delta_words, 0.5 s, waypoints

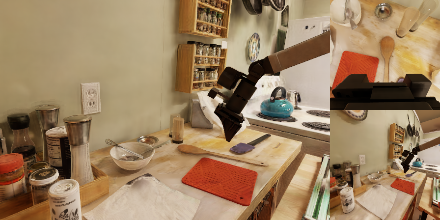R 239 252 666, -42 90 11, 33 3 94, 35. Camera 336, 1 23 97, 100 -3 0

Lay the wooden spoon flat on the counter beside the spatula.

R left 5 up 12 near 1 tipaway 2 cw 3 tipleft 2 open 1
